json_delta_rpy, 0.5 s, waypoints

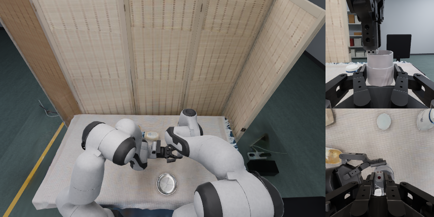R 393 -193 216, -3 2 -100, -19 -98 -2, 15. L 381 -194 153, 0 -100 0, -100 0 0, 45. Camera -125 -69 1141, 67 0 -74, 3 -100 3

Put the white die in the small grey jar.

{"right": {"position": {"x": -11.1, "y": -7.0, "z": -3.8}, "rotation": {"roll": -1.1, "pitch": -1.5, "yaw": 0.7}, "grip": 0.00}, "left": {"position": {"x": 0.3, "y": -0.4, "z": 1.1}, "rotation": {"roll": -0.2, "pitch": 0.0, "yaw": 0.0}, "grip": 0.06}}
